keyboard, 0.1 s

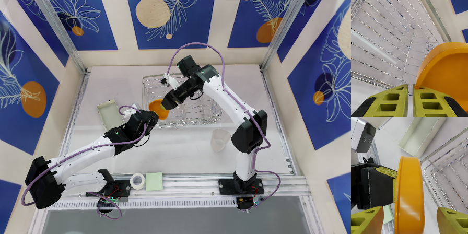R -53 689 467, -73 67 -11, 33 49 81, 49. L -105 749 445, 32 52 79, 58 -77 27, 3. Camera 944, -1 86 50, 100 1 0

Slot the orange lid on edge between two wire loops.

R> r1 x8 L> x3
